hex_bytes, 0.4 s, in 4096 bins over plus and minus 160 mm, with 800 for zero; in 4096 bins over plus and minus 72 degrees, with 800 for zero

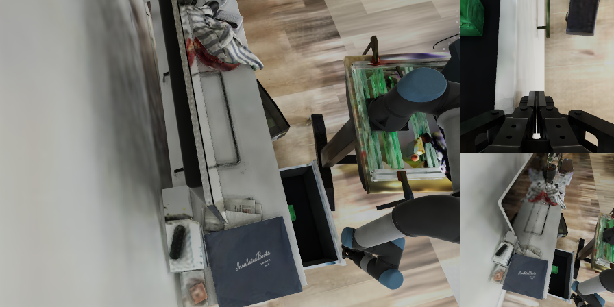R 547 1369 -2, -20 90 39, 97 14 18, 1. Camera 1615, 1 95 32, 100 -1 0

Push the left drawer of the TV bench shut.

7BB3C18AC89B80284EFF5
